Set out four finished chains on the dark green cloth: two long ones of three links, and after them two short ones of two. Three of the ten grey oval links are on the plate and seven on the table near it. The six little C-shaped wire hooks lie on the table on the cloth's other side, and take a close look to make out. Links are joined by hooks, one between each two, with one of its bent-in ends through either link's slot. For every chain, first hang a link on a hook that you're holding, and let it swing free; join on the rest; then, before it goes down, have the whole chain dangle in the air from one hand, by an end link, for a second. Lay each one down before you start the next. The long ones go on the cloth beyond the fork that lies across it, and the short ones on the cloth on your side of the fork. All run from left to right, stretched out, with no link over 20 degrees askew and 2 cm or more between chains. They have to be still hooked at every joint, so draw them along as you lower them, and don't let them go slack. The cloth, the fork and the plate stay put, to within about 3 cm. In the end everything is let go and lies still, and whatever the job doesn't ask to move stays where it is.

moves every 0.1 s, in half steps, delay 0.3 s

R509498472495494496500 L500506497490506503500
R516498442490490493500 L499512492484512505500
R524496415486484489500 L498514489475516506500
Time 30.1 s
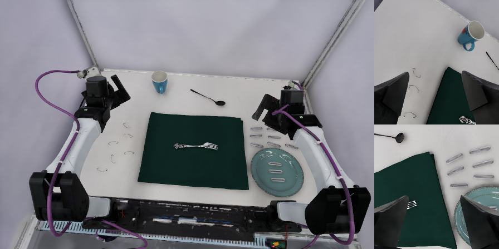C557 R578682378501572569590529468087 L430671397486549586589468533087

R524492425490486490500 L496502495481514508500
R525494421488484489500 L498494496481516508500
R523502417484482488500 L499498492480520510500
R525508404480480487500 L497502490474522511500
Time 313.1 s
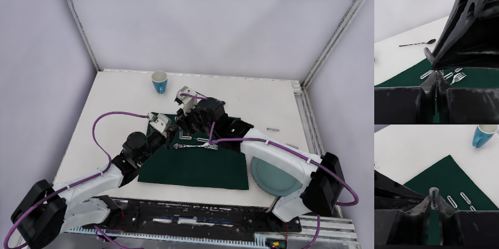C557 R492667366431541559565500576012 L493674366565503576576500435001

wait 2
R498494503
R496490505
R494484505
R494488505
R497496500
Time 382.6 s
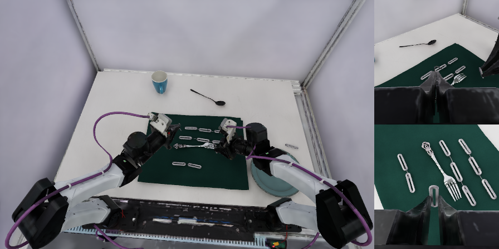C557 R528701357423546545552503585012 L494674366564502577577500436001

R427388537551530559500
R439386537548528556500
R445382539543524550500
R458372546540522543500
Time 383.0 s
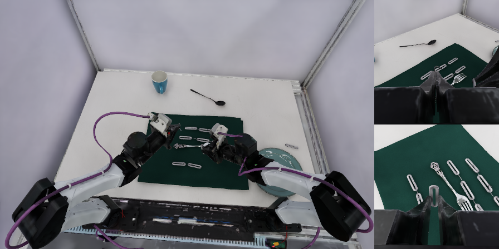C557 R516700355421532553556502583012 L494674366564502577577500436001

R461374545537518538500
R460380540533514533500
R461380535532512534500
R467386533529512532500
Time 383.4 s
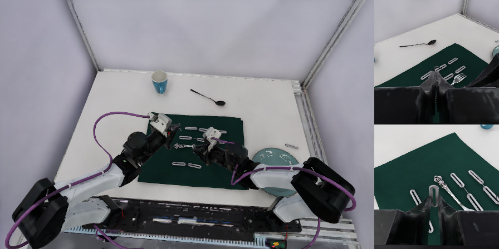C557 R507700356423523559561501579012 L494674366564502577577500436001

R471392531527512531500
R471394531528510529500
R473394529528510529500
R471396528527508528500
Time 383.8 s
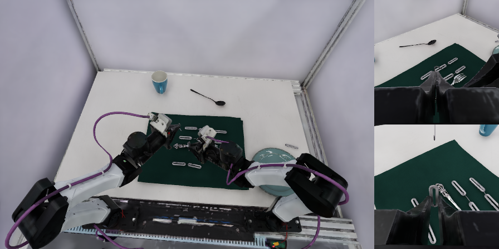C557 R503698357423520560562501579012 L494674366564502577577500436001

R478396526527508528500
R482394527527508531500
R489398524525508529500
R489400524527508528500
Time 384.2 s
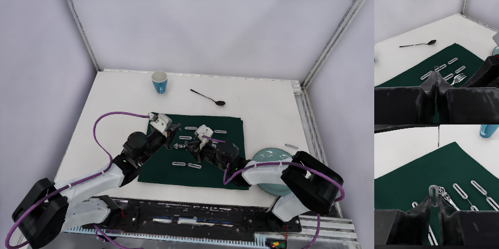C557 R501698358423520561562500578012 L494674366564502577577500436001

R490398523527508528500
R490398523525508529500
R490402520525508527500
R491414516522506524500
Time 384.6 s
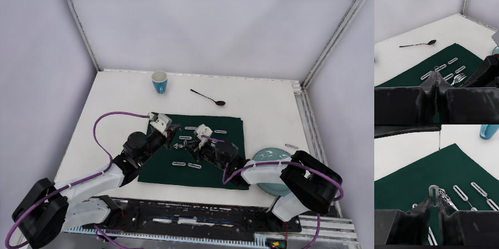C557 R500697358423519561562500578012 L494674366564502577577500436001

R494428511519504522500
R498448506514502515500
R498468503510500510500
R499484502505500504500
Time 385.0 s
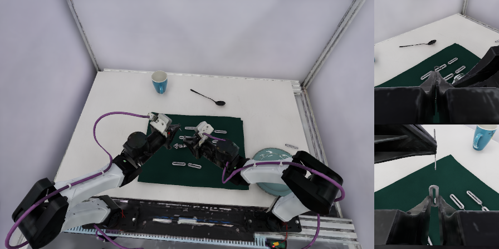C557 R499689361424509565565500576012 L494674366564502577577500436001

R500496500
hold
R500504500
R500504500
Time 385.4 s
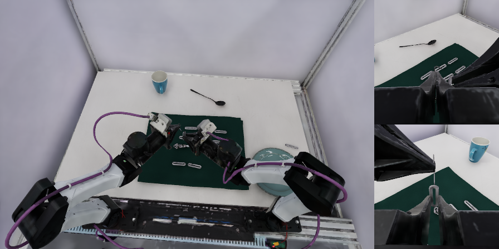C557 R499685362425502566566500575012 L494674366564502577577500436001

R500504500
R498504499
R501504498
R501506498
R501506498
R501508498
R501508498
R500508497
R500506500
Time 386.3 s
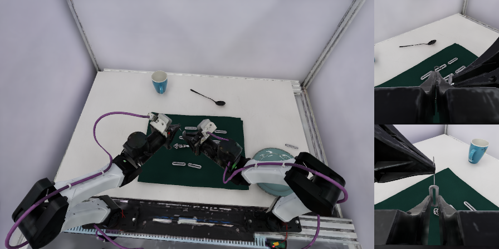C557 R499684362425502566566499575012 L494674366564502577577500436001

R500504500
R500504500
hold
hold
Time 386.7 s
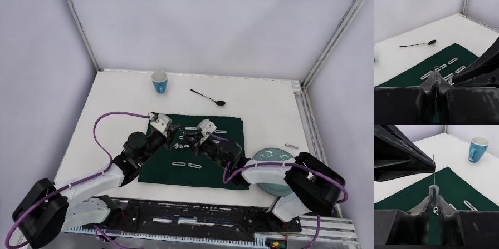C557 R499685362425503566566499575012 L494674366564502577577500436001

hold
R497494500 L498500499
R497486500
R496478502
R496470502
R496476502
R495490504
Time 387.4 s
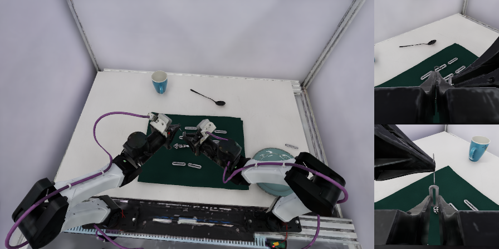C557 R499685362425504566566499575012 L494674366564502577577500436001

R490502507
R490506507
R487510510
R486516512
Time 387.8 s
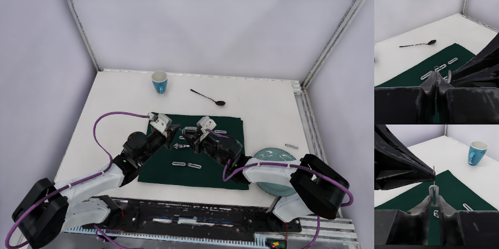C557 R498681362425502566566499575012 L494674366564502577577500436001

R487518510
R490512507
R494506505
R495504504
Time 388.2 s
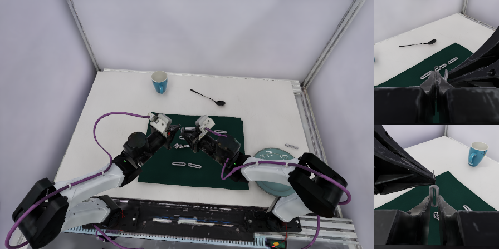C557 R497681363425503566566499575012 L493675366564503577577500436001

R495504504
R495504504
hold
hold
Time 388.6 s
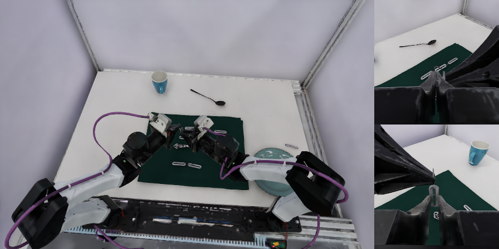C557 R496682364425504566566499575012 L493674366564502577577500436001

R500494500
R500492500
R500494500
hold
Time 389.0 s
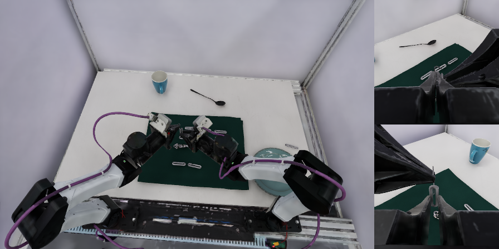C557 R496683364425505566566499575012 L493674366564502577577500436001

hold
hold
hold
R500510500
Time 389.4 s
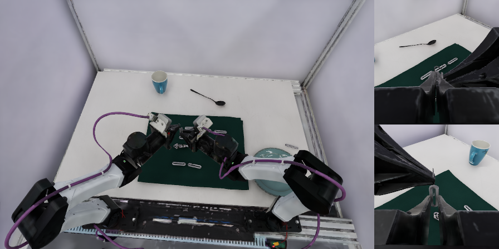C557 R496682364425503566566499575012 L493674366564502577577500436001

R500518500
R501528498
R501538498
R505536496
R508532493
R508526493497500498516
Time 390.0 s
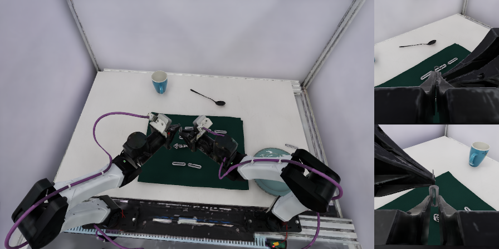C557 R495683365425502566566499575012 L493674366564502577577500436001

R508526493497500498516
R508528493495500496514
R509532492495500494500
R508528493495500494500
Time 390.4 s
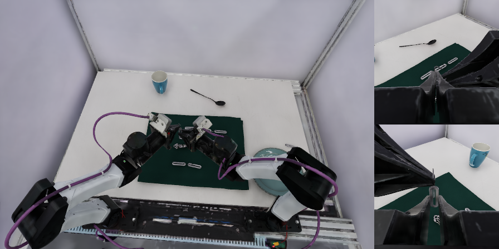C557 R495683365424500565565499576020 L493675366564502577577500436001

R505518496
R501510498
R509506492
R515504486
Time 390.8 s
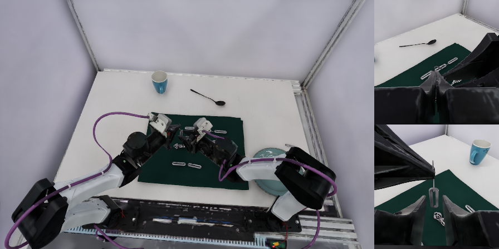C557 R496686364424502565565499576028 L493675366564502577577500436001

R533504480491496486500
R544494475487494475500
R564488478481490466500
R582502482475490456500
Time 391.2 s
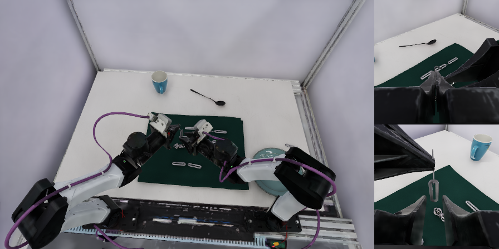C557 R497689363425505565565499576028 L493675366564502577577500436001

R593528490472490451500
R594542488469488449500
R579544485471488455500
R580538483473486459500
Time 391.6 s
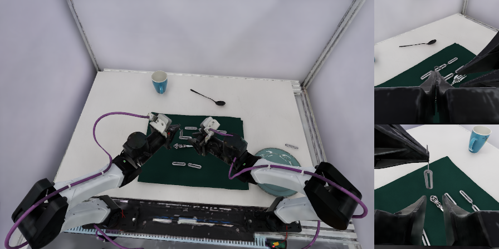C557 R508685361425520563563496577028 L493675366564502577577500436001

R582528484475486463500
R590520488478486466500
R593512490480486467500
R590514488481484468500
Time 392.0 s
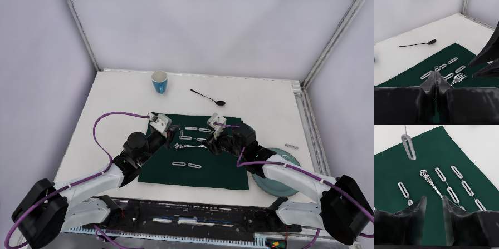C557 R521692361429543556560494580028 L493675366564502577577500436001

R591514486480482470500
R565510484484484478500
R565512484484484478500
R566516485482484477500
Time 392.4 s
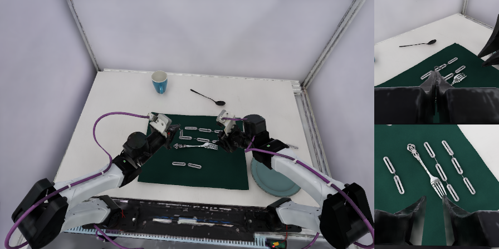C557 R535694363436557551557492582028 L493675366564502577577500436001

R582518492479486474500
R568510493484488481500
R564512488484486481500
R566512485483484480500
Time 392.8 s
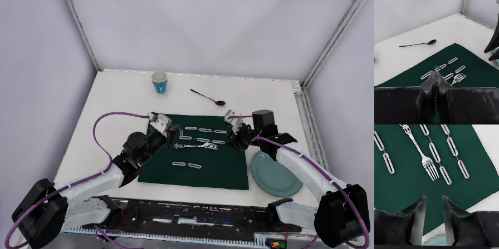C557 R547697363441567545554491584028 L493675366564502577577500436001

R582512492481486478500
R563508493485488484500
R562510487483488482500
R565512487482486481500
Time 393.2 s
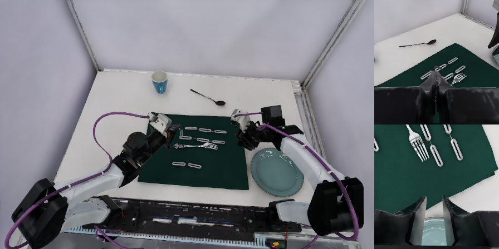C557 R556700364447575539551491586028 L493675366564502577577500436001

R584512496481488478500
R570508493483492482500
R570512487483490480500
R571512489481490478500
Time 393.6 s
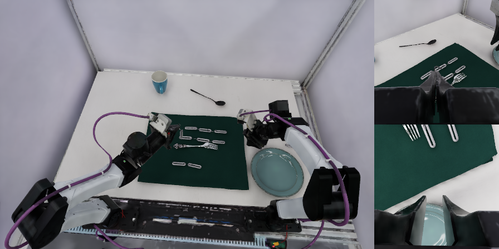C557 R566702366452582533546492588028 L493675366564502577577500436001

R586514495479490474500
R573512493483494480500
R572512487481492478500
R574512486481490476500
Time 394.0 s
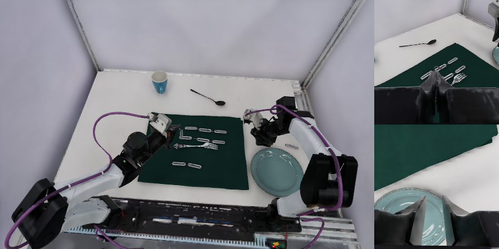C557 R577705368460587527543492590028 L493675366564502577577500436001

R589514495478490473500
R572512491480494477500
R572514487478492476500
R574514486478492473500
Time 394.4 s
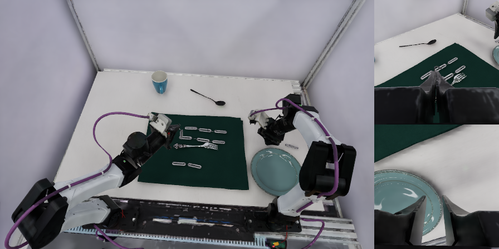C557 R588709370469593521540493591028 L493675366564502577577500436001

R582514492476492472500
R592522492473492467500
R588524489471492465500
R576518485471492468500
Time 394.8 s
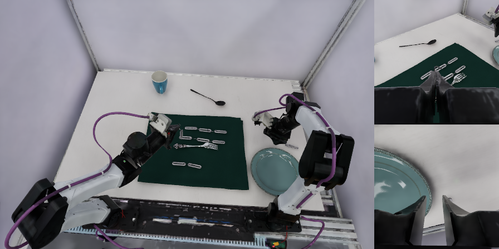C557 R598713372480597514536494593028 L493675366564502577577500436001

R563516483477494478505
R553514483484496485505
R543512483488498493500
R537510488491500496500
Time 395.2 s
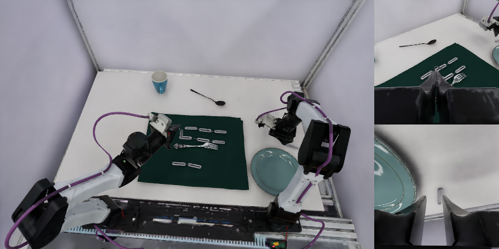C557 R609719375494600505532497595028 L493675366564502577577500436001

R530510490492500497500
R525506494494498498500
R522504494494498498500
R522504491494500498500
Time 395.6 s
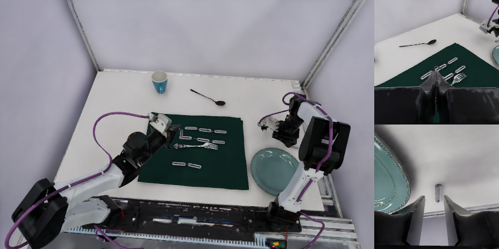C557 R615723374498600501531500595032 L493675366564502577577500436001

R522504491493500500500
R522502491493500500500
R517500490493500500500
R512494491
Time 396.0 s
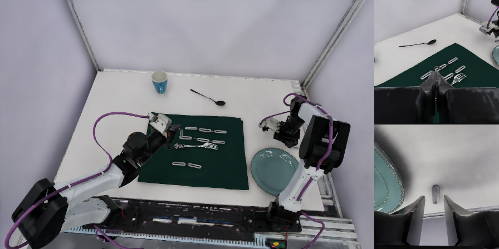C557 R617725374499600501531499595032 L493675366564502577577500436001

R509490492
R507488490
R507488490
R507488490
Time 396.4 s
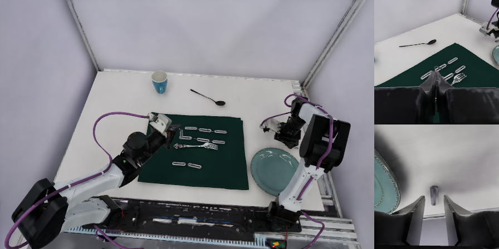C557 R619726374499600500531500595032 L493675366564502577577500436001

R506490489494500501500
R502496484492502501500
R499500482493500502500
R497500488
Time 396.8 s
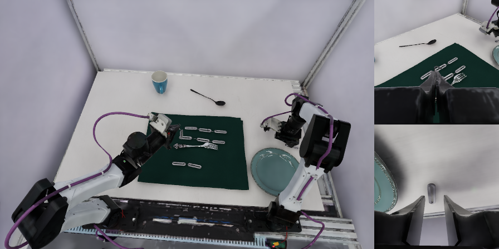C557 R619725376500600502531499595032 L493675366564502577577500436001

R498502493
hold
hold
hold
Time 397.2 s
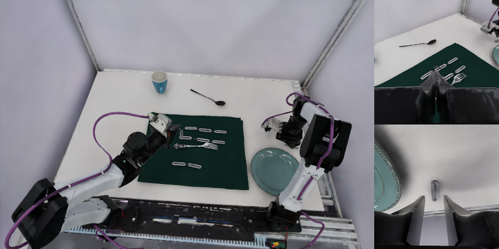C557 R620725374499600498531502595032 L493675366564502577577500436001

R502504501
R503508500
R503512500
R503516500
R502520501
R502524501
R502526501
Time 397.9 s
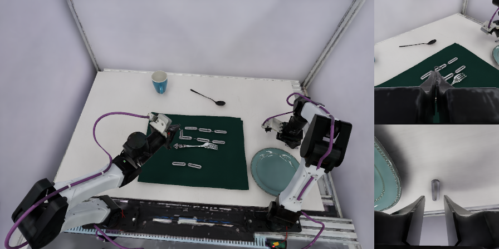C557 R620725373499600498531502595032 L493675366564502577577500436001

R502524501
R500520500
R500514503
R500512503
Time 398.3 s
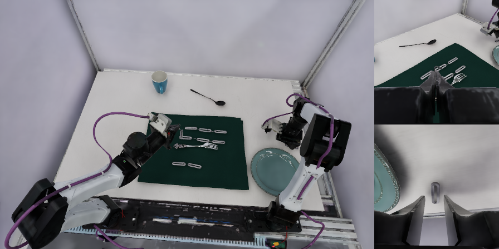C557 R620727373499600498531503595032 L493675366564502577577500436001

R500512500
R500512500
R500510500
R499506502
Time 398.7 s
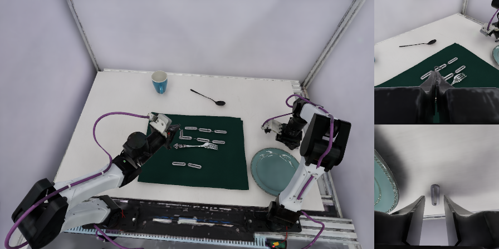C557 R620728373499600498531502595032 L493675366564502577577500436001

hold
hold
R500502503501500498494
R500502503501500498494
